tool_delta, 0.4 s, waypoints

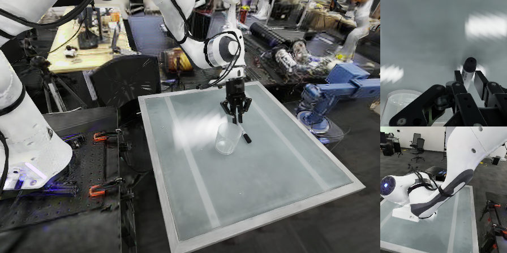R 232 528 570, 17 82 -55, 96 0 29, 23. Camera 548, 5 71 70, 100 -7 0

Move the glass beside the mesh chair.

R434473444500529499519
